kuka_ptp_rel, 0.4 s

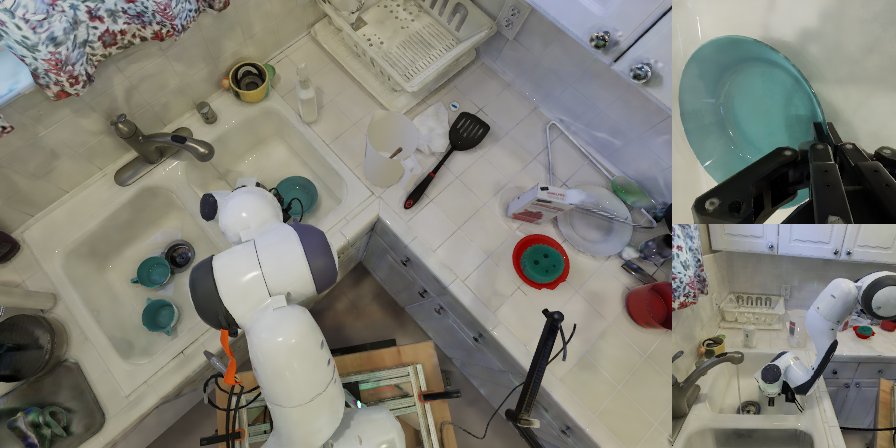R joints 9 49 3 -107 -68 148 45, 600 79 -132, 22 -40 -89, -46 76 -45, 4. Camera 198 -41 1003, 28 -5 -96, -15 -99 0

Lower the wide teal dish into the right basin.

PTP_REL {A1 0.68, A2 2.12, A3 -0.60, A4 1.61, A5 -0.51, A6 0.08, A7 0.84}
GRIP(0.0)
